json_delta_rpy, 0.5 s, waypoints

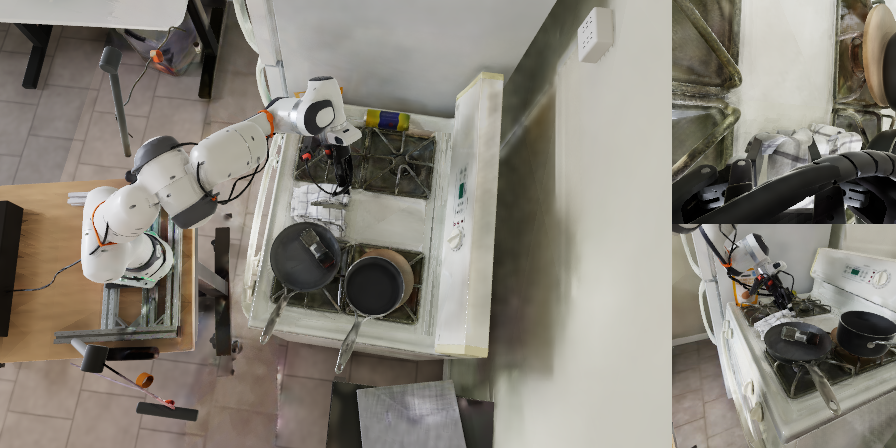R 648 149 57, 18 -67 -72, -11 -74 66, 38. Camera 587 -358 1457, 1 27 -96, 100 -6 0

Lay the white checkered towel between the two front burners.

{"arm": {"position": {"x": -2.4, "y": -1.2, "z": 2.2}, "rotation": {"roll": -0.1, "pitch": 0.2, "yaw": 0.0}, "grip": 0.00}}
